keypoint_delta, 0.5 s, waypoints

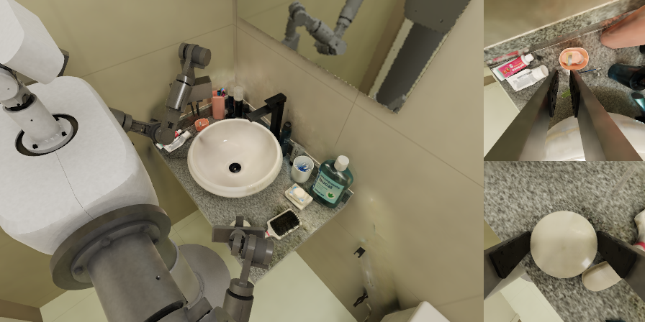R -7 939 378, 2 88 48, 100 0 -5, 85. L -211 827 889, -2 100 6, 94 0 34, 14. Camera 955, 0 80 60, 100 0 0

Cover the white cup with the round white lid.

R500488499506501500492501501 L499502500494501498503500501
